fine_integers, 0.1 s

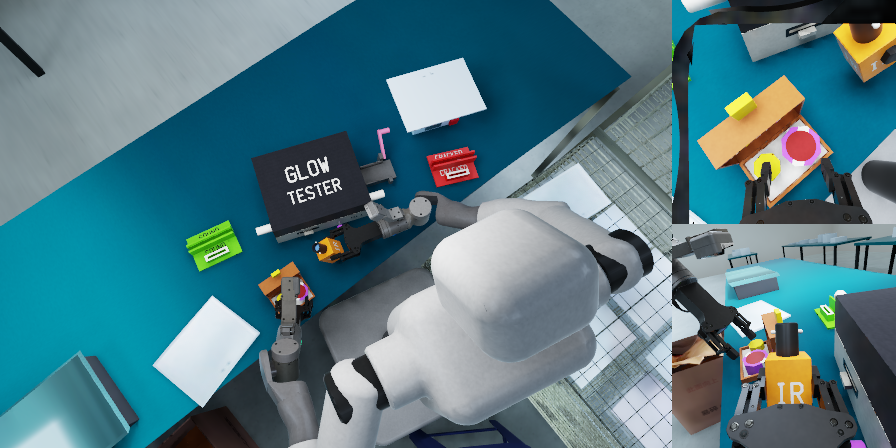R 308 126 90, 6 100 -7, 99 -7 -13, 46. L 228 270 56, 54 -26 -80, -43 -90 0, 56. Camera 64 237 1263, 24 -12 -96, -43 -90 1
30801,12565,9000,-13655,-11279,-11297,4594,22766,26988,5647,27885,-6239,9258,5620

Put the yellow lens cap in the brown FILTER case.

30806,12549,9011,-13653,-11283,-11297,3020,22805,26636,5540,27943,-6394,9164,5656
